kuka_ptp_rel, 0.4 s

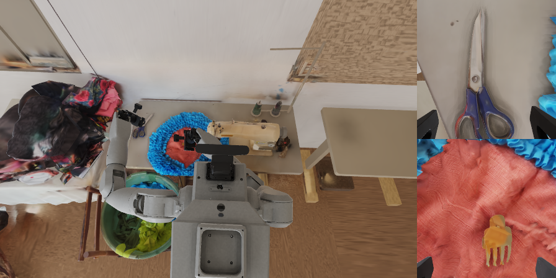R joints -24 -4 49 91 55 -45 77, 501 186 112, 18 36 -91, 98 4 21, 86. L joints 17 47 -9 -73 3 48 51, 659 516 118, 43 -20 -88, -44 -90 -1, 76. Camera -185 41 1474, 47 0 -88, 2 -100 1

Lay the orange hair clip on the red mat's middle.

R: PTP_REL {A1 -0.11, A2 0.00, A3 0.00, A4 -0.12, A5 0.08, A6 0.10, A7 -0.02}
R: GRIP(86.8)
L: GRIP(77.3)
